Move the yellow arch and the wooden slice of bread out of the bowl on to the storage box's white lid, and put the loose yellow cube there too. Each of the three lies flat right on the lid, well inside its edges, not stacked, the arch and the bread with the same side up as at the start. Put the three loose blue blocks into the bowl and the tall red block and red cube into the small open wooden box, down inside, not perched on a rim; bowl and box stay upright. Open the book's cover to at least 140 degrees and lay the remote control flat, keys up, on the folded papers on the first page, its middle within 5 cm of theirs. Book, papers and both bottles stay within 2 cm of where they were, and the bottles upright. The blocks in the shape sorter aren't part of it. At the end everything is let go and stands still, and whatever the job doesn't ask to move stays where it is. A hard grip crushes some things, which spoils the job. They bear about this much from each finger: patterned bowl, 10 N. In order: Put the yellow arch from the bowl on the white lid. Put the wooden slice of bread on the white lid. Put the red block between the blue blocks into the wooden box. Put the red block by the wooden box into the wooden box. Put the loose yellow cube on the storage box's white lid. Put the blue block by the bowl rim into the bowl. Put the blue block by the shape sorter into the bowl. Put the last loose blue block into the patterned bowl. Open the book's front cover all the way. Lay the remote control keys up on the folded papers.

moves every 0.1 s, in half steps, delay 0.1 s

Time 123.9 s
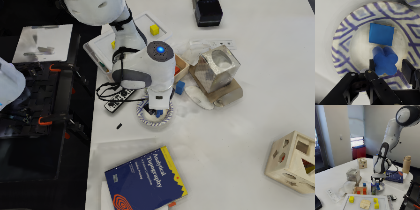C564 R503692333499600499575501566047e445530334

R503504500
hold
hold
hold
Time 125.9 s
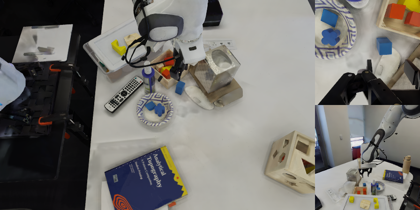C564 R524663358502600502551498586053e438519341

R520540511494488506500
R517536508496490504500
R510532504496494504500
R501526501496496504500
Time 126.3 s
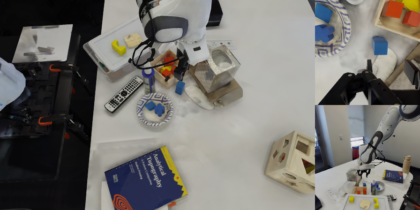C564 R526667359501600502548498588053e441523342

R499524499496496504500
R496522499496496504500
R496522499496496502500
R494522500
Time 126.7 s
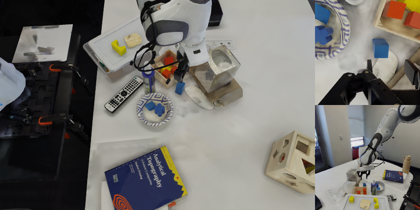C564 R525671360500600501548499588053e442525342

R497518500
R500514500
R501508499
R503506497
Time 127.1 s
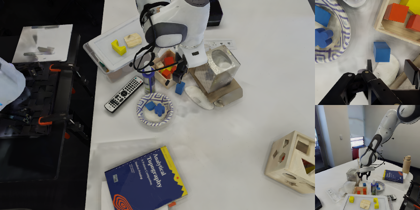C564 R524672360499600501548499588053e443526342

R504504496
R504504496
R503504497
R504504498
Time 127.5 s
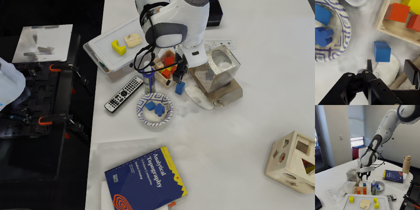C564 R524673360500600500546500589053e443526342

hold
hold
hold
hold
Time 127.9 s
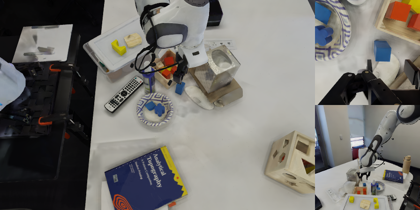C564 R525673360500600500546500589053e443527342

hold
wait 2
R507516501
R518534504
R518552504499498501500
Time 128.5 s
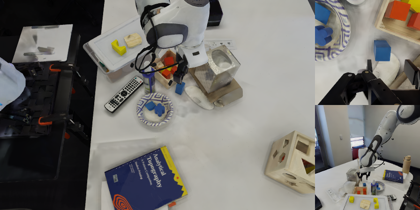C564 R525674360500600500547500588053e444528342

R514562503
R507566501
R503562500
R496550499
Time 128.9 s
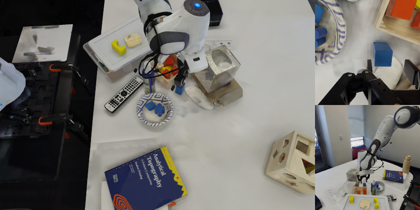C564 R526683360499600500546501589053e446534343

R489540497
R491522497
R494510497
R499500499501500499460
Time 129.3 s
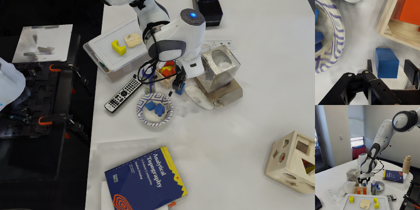C564 R524688360499600500546501589053e448538343

R500496497501500499460
R500496497500500500460
R497496497500500500460
R497496497500500500468
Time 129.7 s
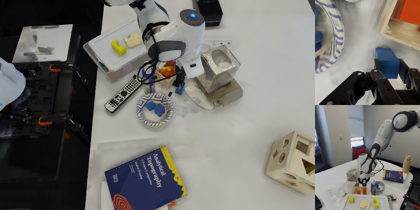C564 R525688360500600500546501589030e448538343

R497496497500500500471
R497496497500500500471
R496496499500500500471
R497496500
R497496500
R497496500
R497496500
R497496500
R497496500
R487460499
R477422498
R480382498
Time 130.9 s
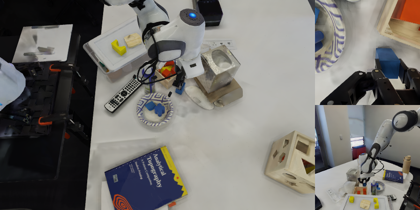C564 R525686360500600499546500589030e446535343

R484358496
R470366479500512503490
R454384464500524506490
R435424449502530507490
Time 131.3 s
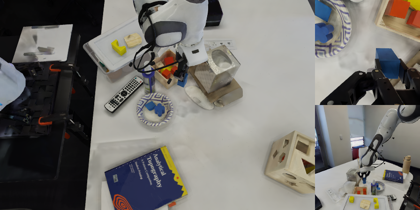C564 R524667358503600499549500587030e440522342

R425454439502532507490
R422478437503528506490
R425490439504526504490
R431496442504526501490
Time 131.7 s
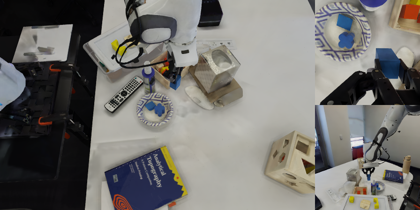C564 R514661348500600498561501580030e434513339

R434500445503524500490
R438502446503526500490
R440504447503526500490
R442510450503528500490
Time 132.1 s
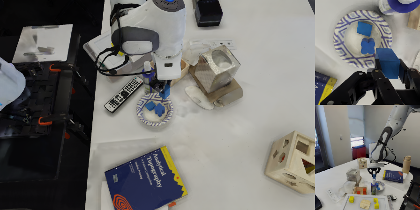C564 R504663339499600498570502572030e431510336

R448514453503530500490
R465512467503524497490
R477518475503520497490
R485522480503518497490
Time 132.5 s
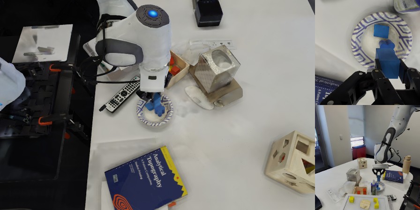C564 R497666332499600499578502563030e430508334

R491524483503516500490
R497524486503514500490
R501528490503510500490
R504530493501506499490
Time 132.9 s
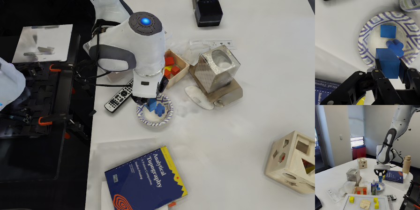C564 R494667330499600499581501558030e431509334

R504532496
R506532497
R506532497
R506530497
